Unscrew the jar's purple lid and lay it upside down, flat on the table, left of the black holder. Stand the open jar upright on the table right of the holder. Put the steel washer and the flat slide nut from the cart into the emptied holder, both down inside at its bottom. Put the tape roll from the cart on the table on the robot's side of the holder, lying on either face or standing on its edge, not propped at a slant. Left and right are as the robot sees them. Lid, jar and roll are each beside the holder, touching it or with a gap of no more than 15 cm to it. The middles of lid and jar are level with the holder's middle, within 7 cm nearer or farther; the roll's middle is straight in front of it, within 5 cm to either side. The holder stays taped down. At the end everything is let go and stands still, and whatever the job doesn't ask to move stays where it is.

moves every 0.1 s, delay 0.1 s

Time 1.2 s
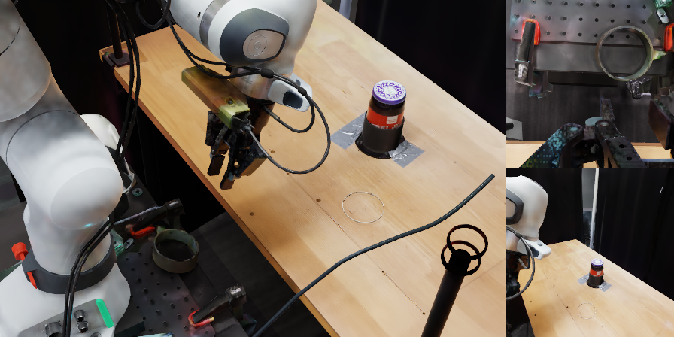C545 R487709446465590473444503583036e438569408

R485525484490502501500
R495514491494501499500
R500506495496501498500
R503502497498501497500
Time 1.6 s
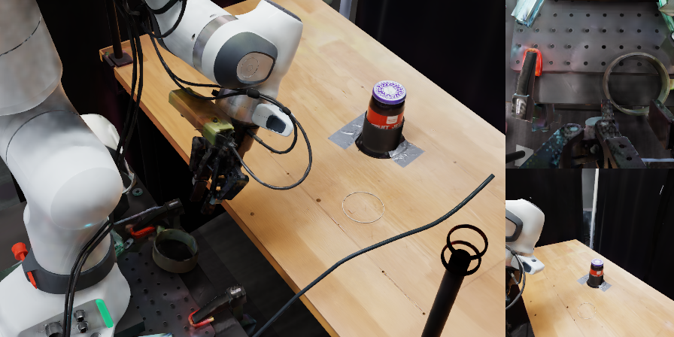C545 R480717441462585465445510583036e444569413

R504500498499501497500
R505500498
R504500498
R504500498
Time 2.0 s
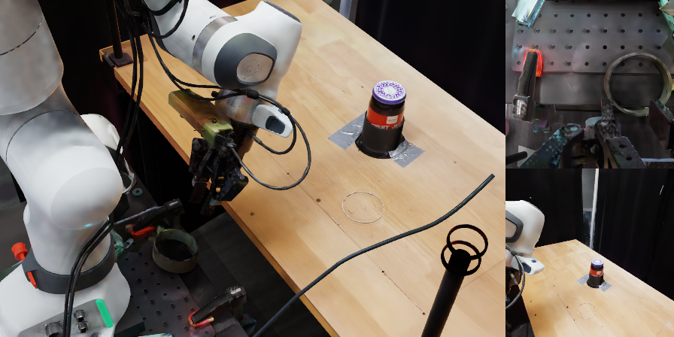C545 R480717441462585464445510583036e445569413

R502500498
hold
hold
hold
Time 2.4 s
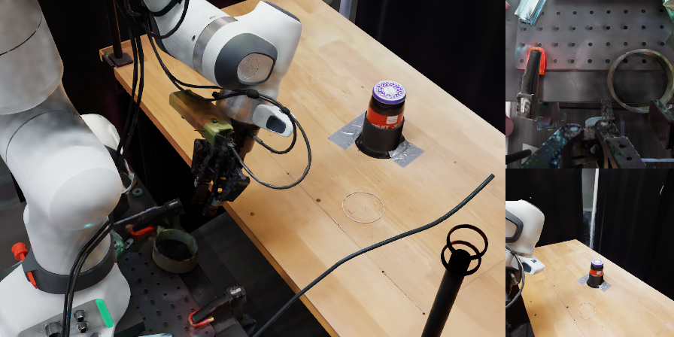C545 R481717441463586464446512583036e445569413

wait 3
R498504498
R496510495
R491526488
R486540482
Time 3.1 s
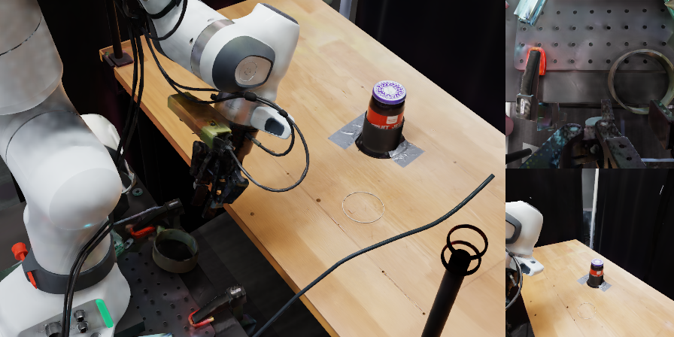C545 R481719440464586464446512583036e445569414

R482552477
R480558475
R482556480498501503500
R485551485498501503500
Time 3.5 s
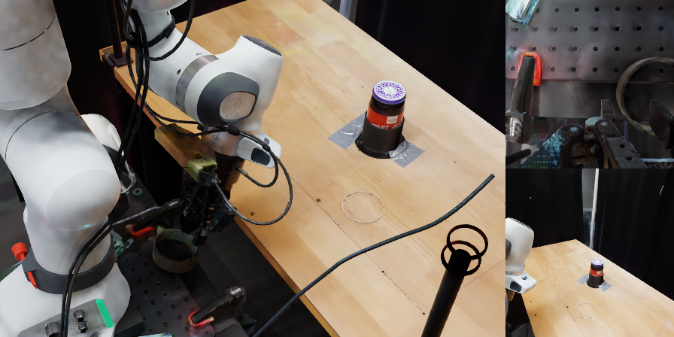C545 R476731434466587465445512583036e451571418

R490541491498501503500
R494532494498501503500
R498521496499501503500
R501513498
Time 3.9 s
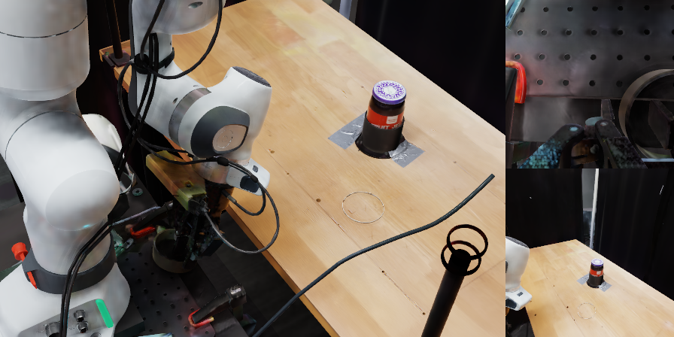C545 R472741431465587464445512583036e462575424

R504508499
R505506499
R505505499499501501463
R505505499499500501463
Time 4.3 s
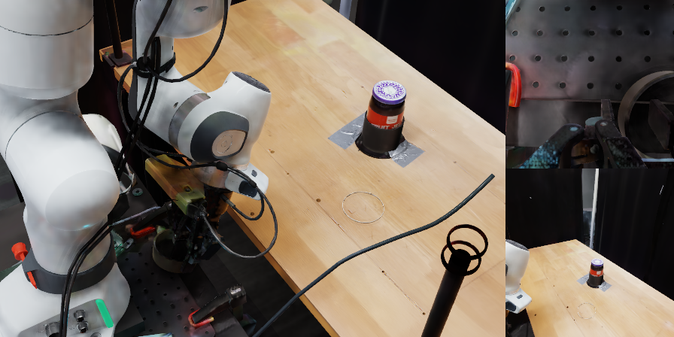C545 R471743431464587465446512583035e465576426

R504505499499500501466
R502505499499500501476
R500503500499500501484
R499502501499500501493
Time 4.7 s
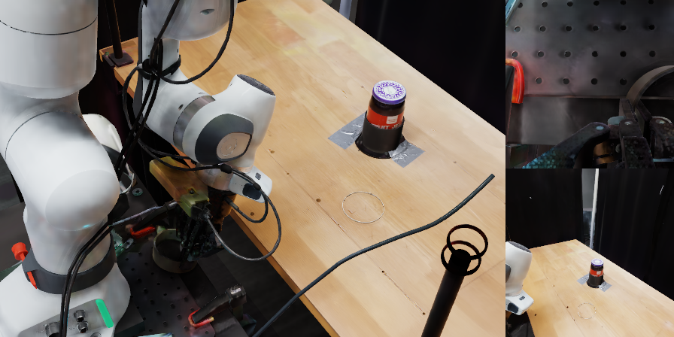C545 R473744430464586464446512583005e466577426

R498501500499500501495
R498501500499500501495
R498501500499500500495
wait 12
R500494501
R502486503
R509468507
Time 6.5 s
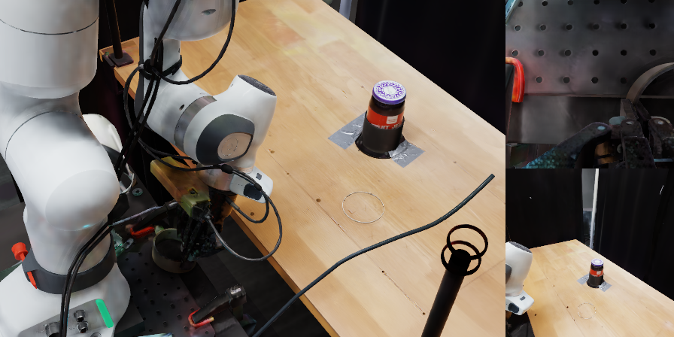C545 R473744431464586464446512583004e466576426

R514450510
R528442523501503498495
R537441535503505495495
R548454549504509493495
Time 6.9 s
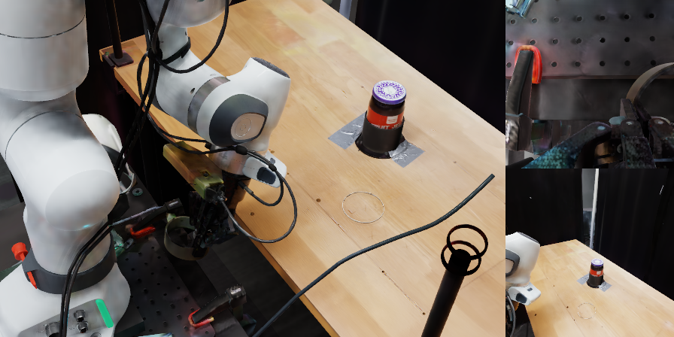C545 R480736434465586464448514584004e461574423

R553469557504511492495
R557481564504513492495
R559490567503515492495
R560496569502516493495
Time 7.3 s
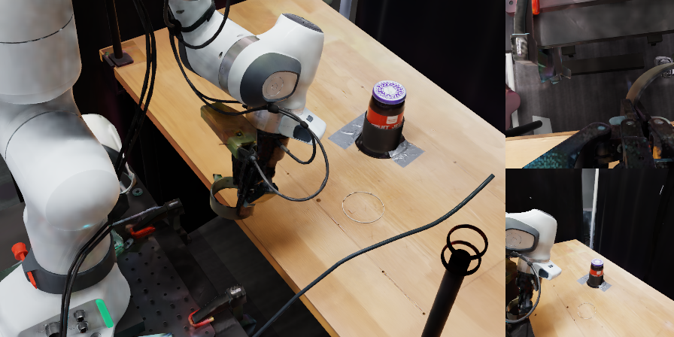C545 R500726448473592472458515589004e458573421

R561499571502516493495
R557501568502515494495
R553502565503514495495
R544511555502512497495
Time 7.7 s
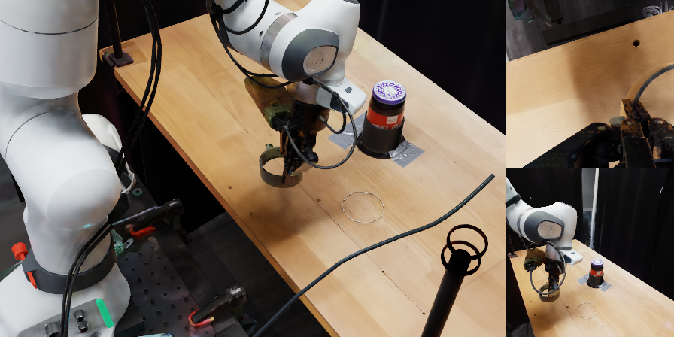C545 R521725466480596478473516595004e468578428

R536520546502510498495
R524533535501507500495
R515543527501504501495
R507539520
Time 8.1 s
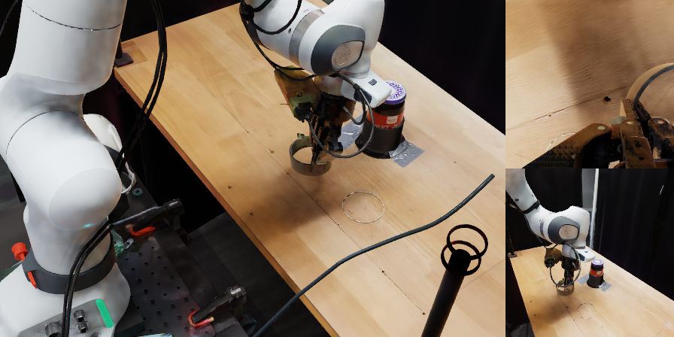C545 R533731476483596480481516597004e477585435

R502531516
R499516514
R497504513
R496497512
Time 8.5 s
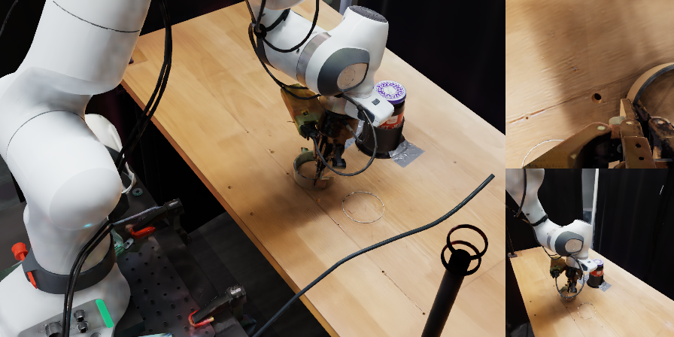C545 R535742478481596480482516597004e483591440

R495496512
R494497511501501500532
R494497510501501500532
R494497509501501500531
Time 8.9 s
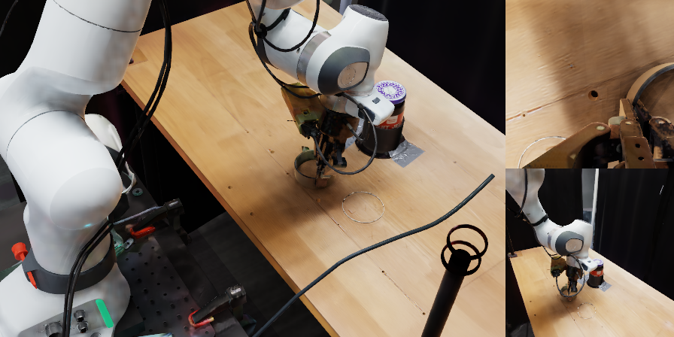C545 R535741479482596480482516597010e483591440

R496497506501501501522
R498497502501501501514
R500498499501501500505
R500498498
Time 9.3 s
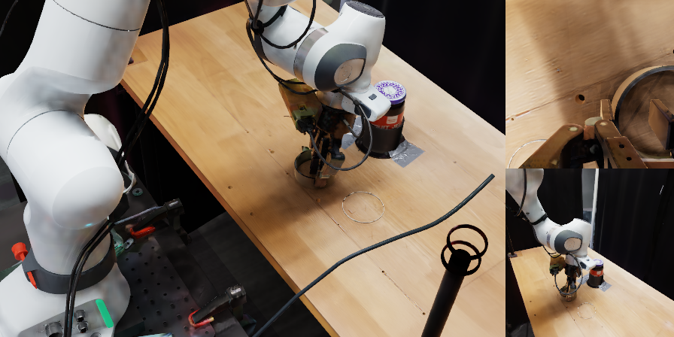C545 R534741481481596481483515597037e483591441

R499498498
R499498499
R498498499
R498498499
R498498499
R498499499
R498499499
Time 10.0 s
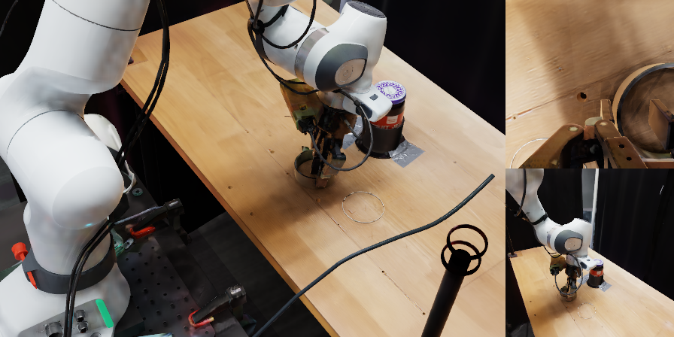C545 R535741481482597482484515597036e483591441

R498500499
R498500499
hold
hold
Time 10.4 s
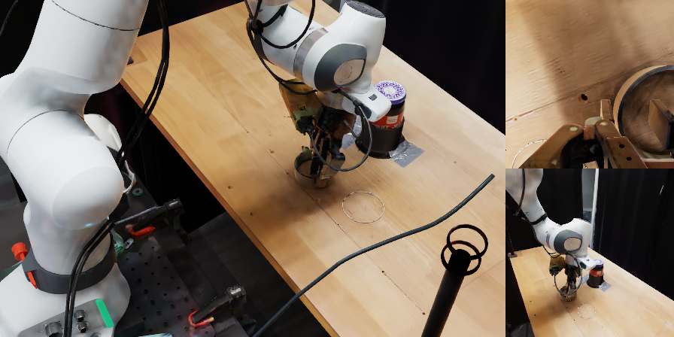C545 R534741481482597482483515597036e482591440

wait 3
R500493501
R500486501
R501467502500505499500
R501450502500509498500
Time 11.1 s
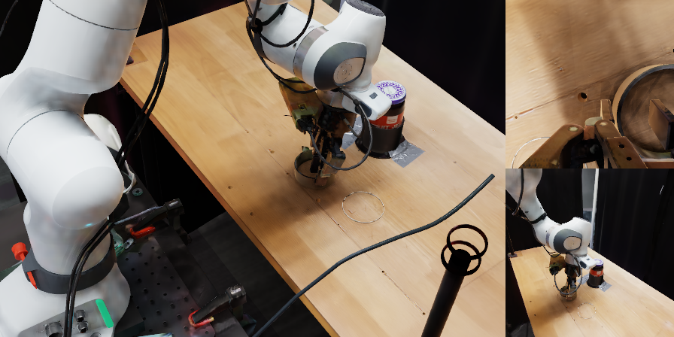C545 R535739481482597483483514598036e481590439

R503432505501526495540
R505420508501542491540
R509416511502558488540
R510416514502568486540
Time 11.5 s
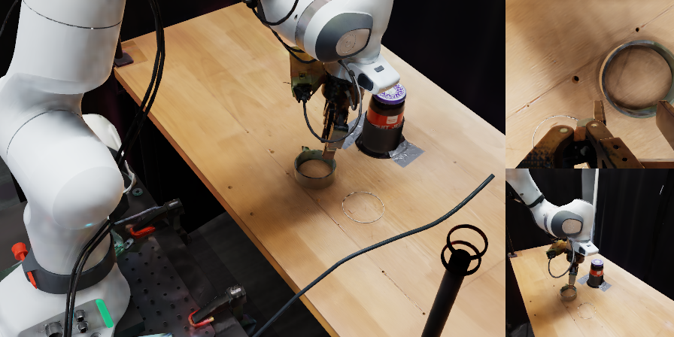C545 R539722485486599491510510599052e474583434

R513430517501571488531
R508455512500554493522
R513465515499557495514
R525479520498563497505
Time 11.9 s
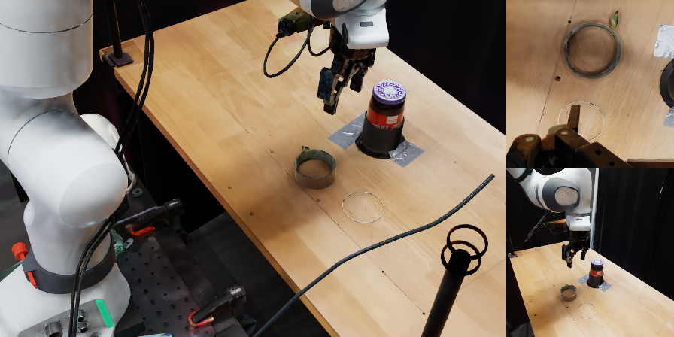C545 R544701491497600501567501574085e464576427

R537484528497573499500
R546490534496574500500
R552497537496573502500
R549505535496563503500
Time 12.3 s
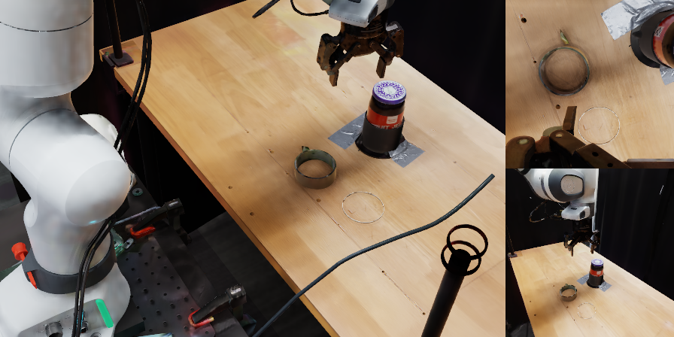C545 R551694497502600504599498516087e465577429

R543509532496554503500
R533510525496540503500
R525508520496529503500
R516506513496518503500
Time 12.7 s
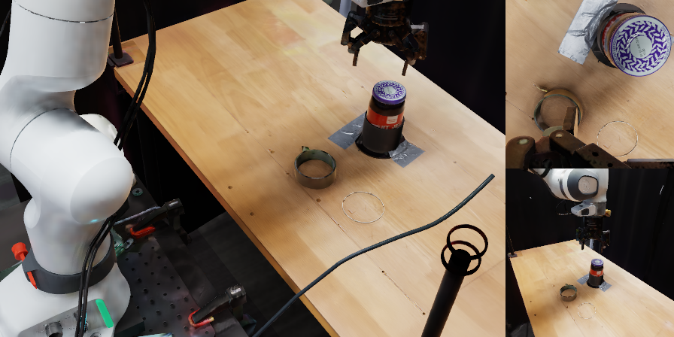C545 R562694505502600503594499466087e471582437

R510504509496511502500
R506504506496506502500
R504504504497504502500
R503504503497503502500
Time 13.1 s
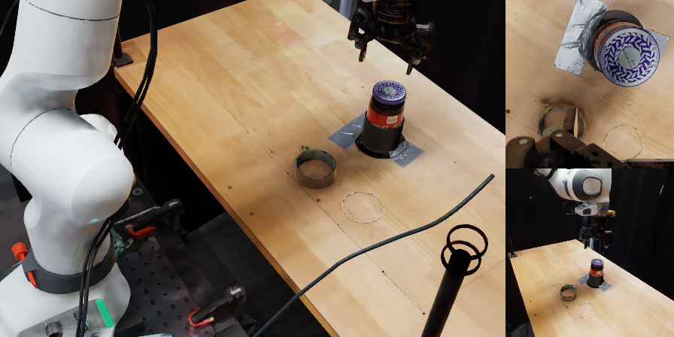C545 R564694507501600503591500458087e474585440

R503504503497503502500
R504504504497503501500
R504502504
R504501503
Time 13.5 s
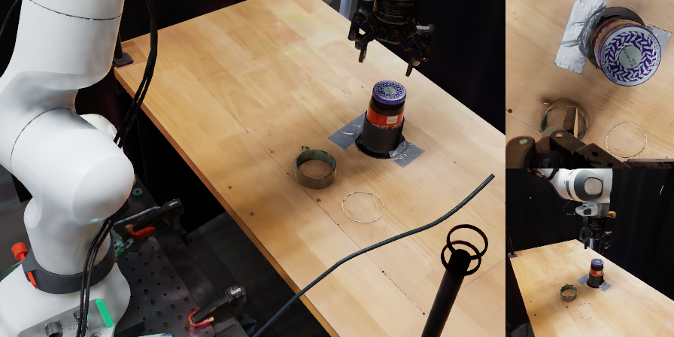C545 R564695507500600501590500456087e474586441

R503499501
R501498499
R500498498
R499499498
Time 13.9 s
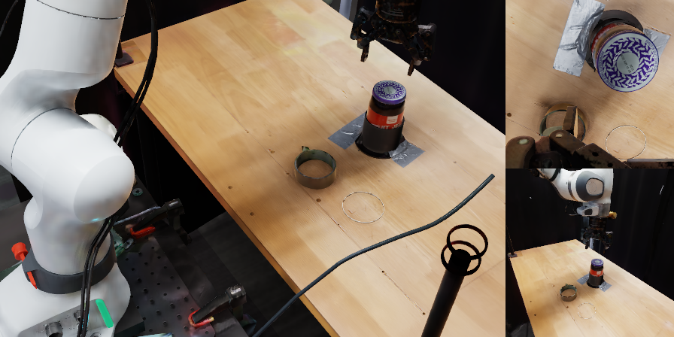C545 R565696508500600500589500455087e475587442

R498499498
R498499498
R498499498
R498499498
R498499498
R498499498
R498499498
R498499498
R498499498
R498499498
R498500498
R499500499
hold
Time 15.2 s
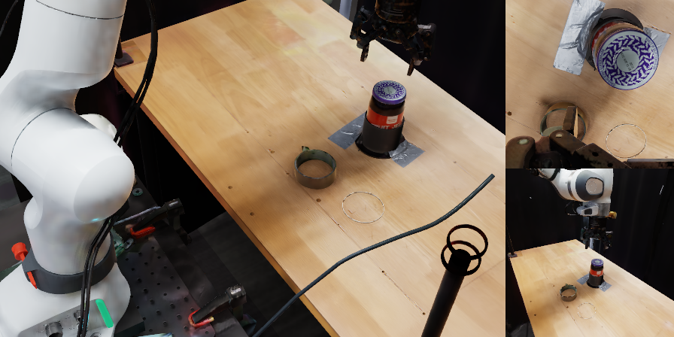C545 R565695507500600500589500455087e475587442

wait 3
R503506503
R505511505
R511525511500499500500
R517538517500498500500
R520547519
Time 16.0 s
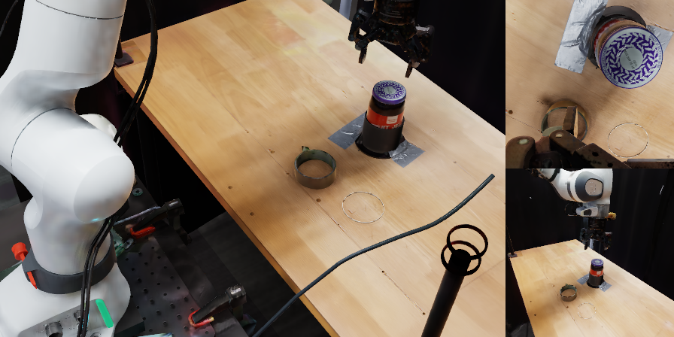C545 R564697507499600499589500455087e475587443

R523551521
R521543518e517531527
R518533515e512525522
R515519513503499499500
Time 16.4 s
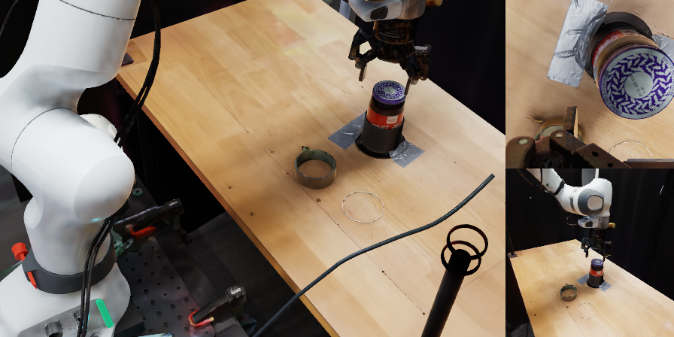C545 R566710509499600497590500456087e479593447

R513510513503499499500
R511504512503499499500
R511503512503499499500
R510504511503499499500
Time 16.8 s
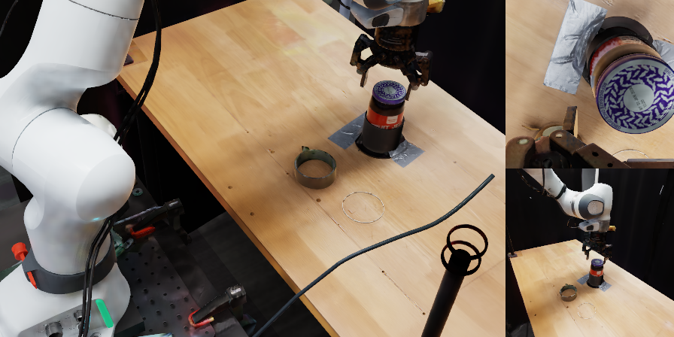C545 R567712510499600497590500456087e480595449

R510505510
R509506508502499499460
R507506506501500500460
R504504504500500500460
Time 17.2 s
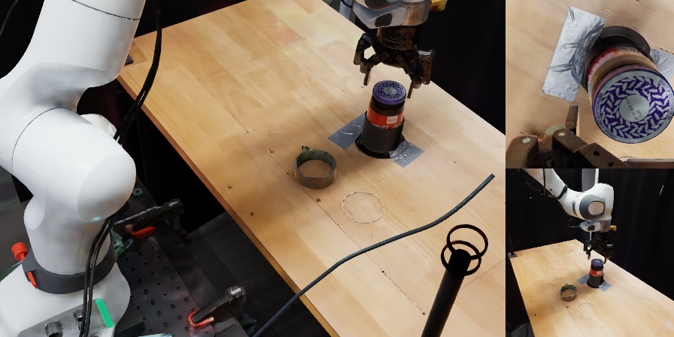C545 R569712512500600500590500457080e480596450

R502502502500500500460
R500499500500500500460
R499500499500500500460
R499500499500500500460
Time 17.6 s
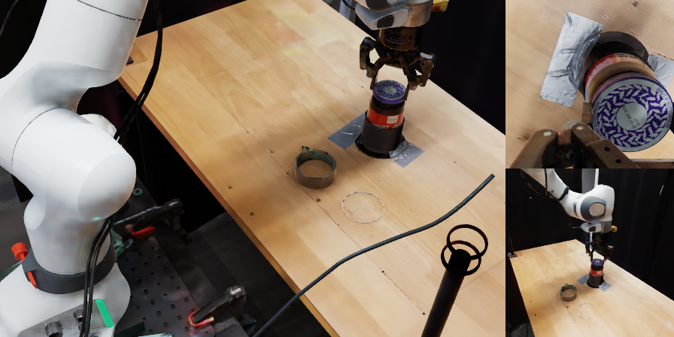C545 R570713513500600500590500457065e481597451

R499500499500500500460
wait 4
R498502499500495500490
R498505499500490500490
R498505499500476500490
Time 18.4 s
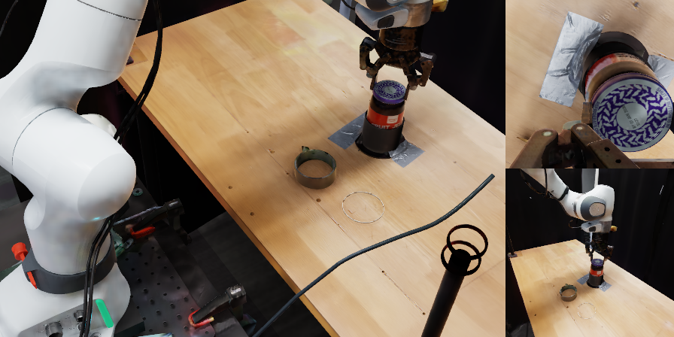C545 R570713513500600500591500459065e481597451

R498505499500465500490
R498505499500454500490
R498505499500447500490
R498505499500442500490
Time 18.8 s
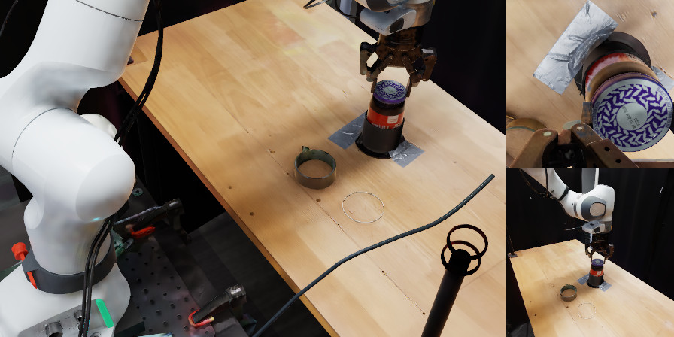C545 R570713513499600500600501493065e482597450

R498505498500440499490
R498505498500440499490
R497505498500440499490
R498505498500446499490
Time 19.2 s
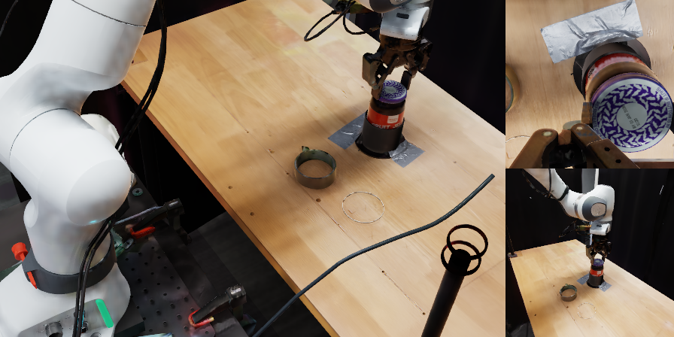C545 R570713513499600500586501550065e484597448

R498505498500452498490
R497505498500464498490
R497505498500474498490
R497505498500484498490
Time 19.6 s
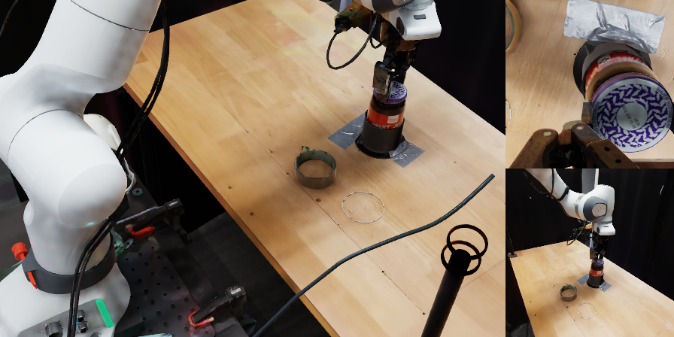C545 R570713513498600500556501583065e486597446

R498505498500491498490
R498503499500495498490
R499502499500497498490
R499502499
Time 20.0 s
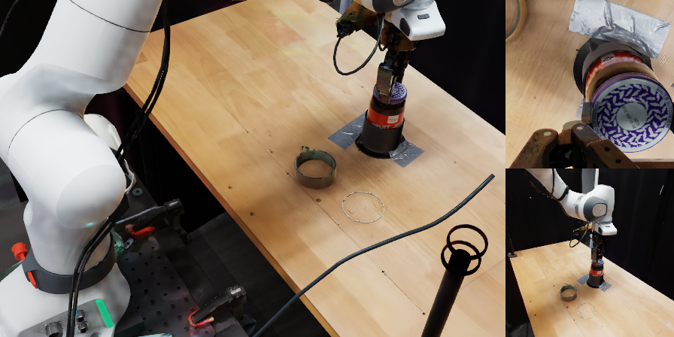C545 R570713513498600500548501588065e486597445

R499502499
R499502499500498498523
R499502499500498498523
R499502499500498498523
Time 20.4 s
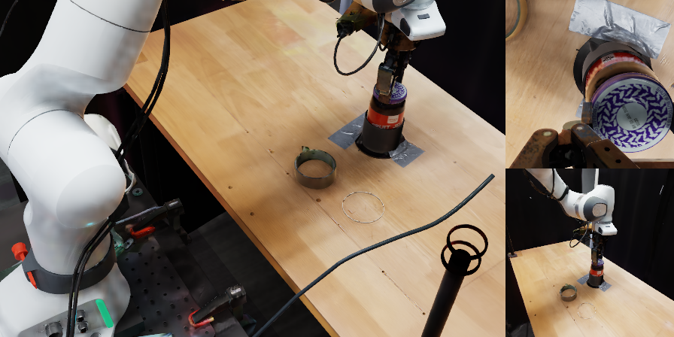C545 R570713513498600500548501588065e486597445

R499501498500499498517
R499500496499499499508
R499498496
R499497496
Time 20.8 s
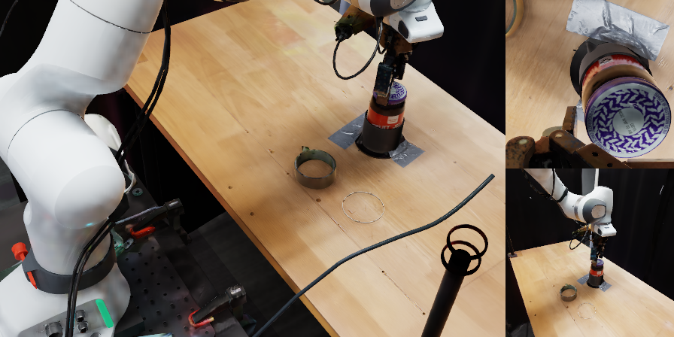C545 R570715513500600500546500589087e486597445

R499496498
R498496498
R498496499
R498497499
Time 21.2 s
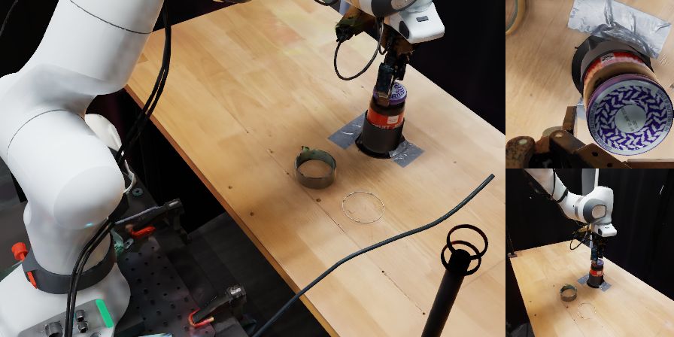C545 R570714513500600500546500589087e486597445

R498498499
R498492498
R498486499
R498476499497501496500
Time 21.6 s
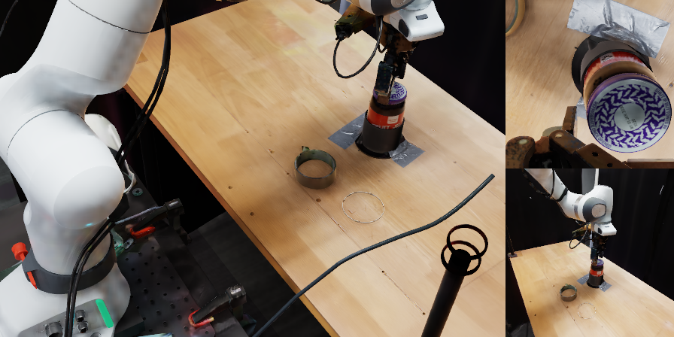C545 R570713513500600500546500589087e486596444

R496468499495501492500
R493472499489501483500
R490478500485501476500
R489486501480502466500
